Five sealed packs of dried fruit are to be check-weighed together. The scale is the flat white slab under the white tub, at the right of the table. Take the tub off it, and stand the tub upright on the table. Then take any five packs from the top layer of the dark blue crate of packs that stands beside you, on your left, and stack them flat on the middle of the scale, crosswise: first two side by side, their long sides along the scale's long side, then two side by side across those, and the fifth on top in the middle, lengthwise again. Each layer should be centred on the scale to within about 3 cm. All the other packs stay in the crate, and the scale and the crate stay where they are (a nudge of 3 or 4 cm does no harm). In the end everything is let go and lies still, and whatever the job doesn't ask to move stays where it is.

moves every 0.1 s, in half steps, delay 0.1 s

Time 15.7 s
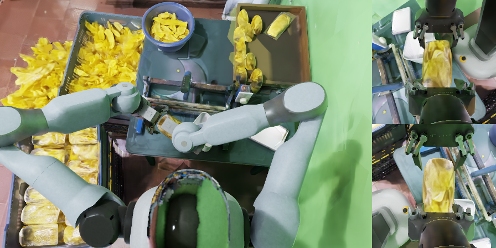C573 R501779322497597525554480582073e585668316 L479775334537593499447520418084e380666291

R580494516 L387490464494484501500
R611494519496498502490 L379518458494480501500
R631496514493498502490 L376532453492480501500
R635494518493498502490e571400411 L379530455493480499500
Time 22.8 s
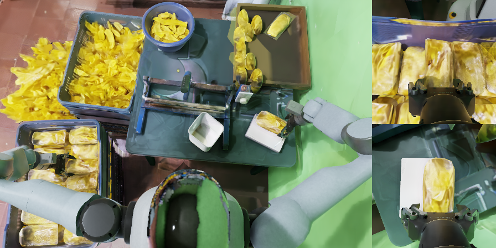C573 R618817343488599506548501588096e624668286 L365840297534594502508499400074e366686267

R503482500 L498480499
R504466498 L497458500
R494428498 L496414505
R481398495503502500500 L498378509
R461380504506502499500e528440422 L510358526508496496490e511580266
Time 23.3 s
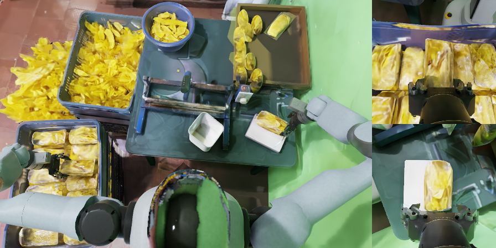C573 R619810343489599505548501588096e625664284 L362831295533595498506496400074e363683254

R445378501506500499500e525450419 L515342541511498496490e525558347
R420386499507500501500 L537350543510504498490
R409394495507500501500 L564372532507510498490
R390418480506502499500 L603406535508518499490
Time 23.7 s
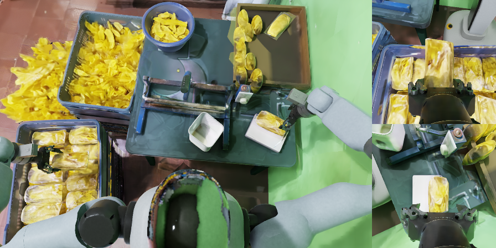C573 R608784344491599511550495587096e629652268 L366800299534594501507499400074e365694219

R381434475506502499500 L624432542511524499490e498482499
R367456466504498501500 L643458540510528498490e491474521
R366468468506498499500e478468518 L643474540507526498490
R364482461e456452544 L647482538506524499490
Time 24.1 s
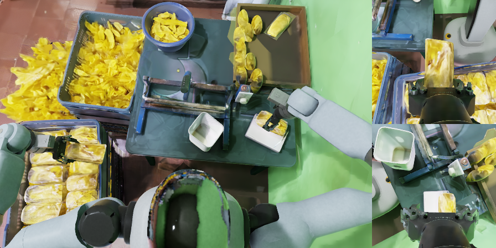C573 R585772340492599515553491585096e628646264 L390788307535594502492505400074e365692219

R367488461503498497500 L647486538507524498490
R371496459504498495500 L647484538508524499490
R369500455503498497500e433466572 L644486535508524499490
R369498455503498497500e420468579 L646484537507524498490
